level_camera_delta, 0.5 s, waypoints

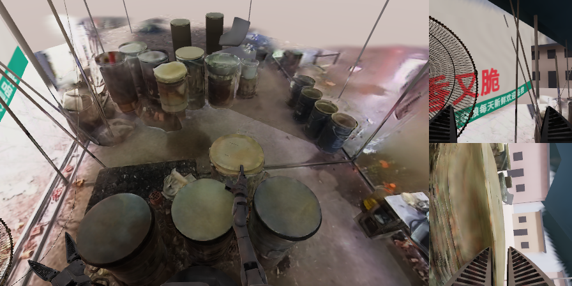R 200 1108 850, 13 13 98, 11 -99 12, 20. L -628 857 261, -77 -15 62, 63 2 78, 119. Camera 1160, 1 71 70, 100 -2 0

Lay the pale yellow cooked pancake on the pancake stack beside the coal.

R496504468500501499506 L500500500500500500499
